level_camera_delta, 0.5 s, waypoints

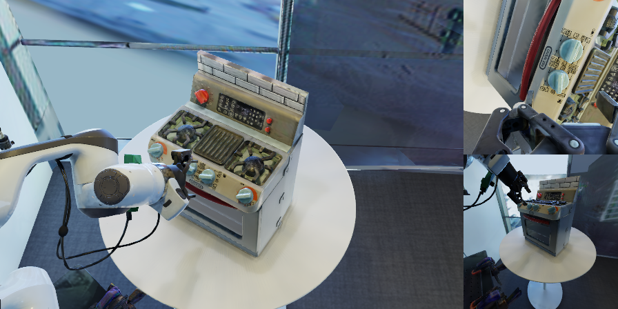R -99 933 716, 37 71 60, 8 -67 74, 85. Camera 1338, 0 76 65, 100 0 0

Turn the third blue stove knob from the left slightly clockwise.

R495486488501501498504
